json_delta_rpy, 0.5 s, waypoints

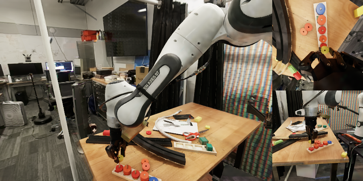R 542 165 77, -1 0 -100, -21 98 0, 35. Camera 134 462 512, 68 -68 -25, -71 -70 -2

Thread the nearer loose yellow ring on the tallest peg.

{"arm": {"position": {"x": 5.9, "y": 3.3, "z": -5.4}, "rotation": {"roll": 0.2, "pitch": -0.3, "yaw": 0.0}, "grip": 0.00}}
